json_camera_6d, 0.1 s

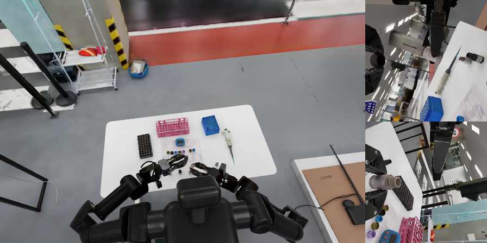R 58 279 1251, -88 -30 38, 48 -60 64, 23. L 18 213 1189, 86 -31 41, -51 -48 71, 21. Camera 1366, -3 -54 -84
{"right": {"position": [0.058, 0.279, 1.251], "rotation": [-0.032, -0.743, -0.668, 0.481, -0.598, 0.641], "gripper": 0.023}, "left": {"position": [0.018, 0.213, 1.189], "rotation": [0.025, 0.817, 0.575, -0.513, -0.483, 0.709], "gripper": 0.021}}

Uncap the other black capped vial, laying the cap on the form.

{"right": {"position": [0.075, 0.289, 1.275], "rotation": [-0.044, -0.744, -0.667, 0.606, -0.550, 0.575], "gripper": 0.007}, "left": {"position": [0.016, 0.212, 1.189], "rotation": [0.254, 0.950, 0.182, -0.447, -0.052, 0.893], "gripper": 0.008}}
